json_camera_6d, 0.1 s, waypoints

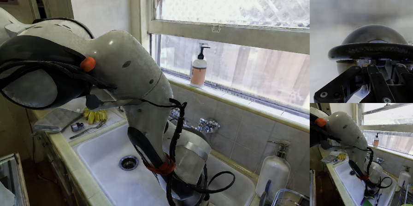R 142 290 712, 39 64 67, 56 42 -72, 21. Camera 575, 2 -89 -46
{"arm": {"position": [0.142, 0.290, 0.712], "rotation": [0.736, -0.649, 0.192, 0.555, 0.417, -0.720], "gripper": 0.021}}

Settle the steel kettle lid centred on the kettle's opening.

{"arm": {"position": [0.141, 0.289, 0.711], "rotation": [0.742, -0.645, 0.184, 0.544, 0.418, -0.728], "gripper": 0.000}}
